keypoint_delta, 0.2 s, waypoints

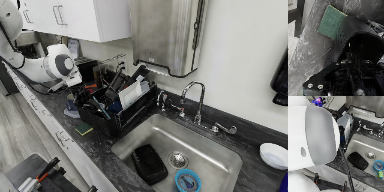R -333 455 649, 18 98 -2, 23 -2 97, 13. Camera 740, -2 51 86, 100 3 0

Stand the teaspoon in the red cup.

R508499495499501495501501503
